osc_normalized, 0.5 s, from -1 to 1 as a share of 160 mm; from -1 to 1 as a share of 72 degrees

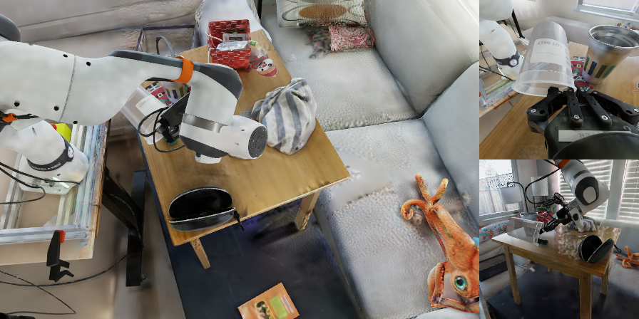R 400 19 50, -60 60 -53, 71 70 -1, 7. Camera 539 -530 838, 3 45 -89, 100 -8 0

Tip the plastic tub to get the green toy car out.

[0.007, -0.011, 0.003, 0.000, -0.003, -0.003, 1.00]
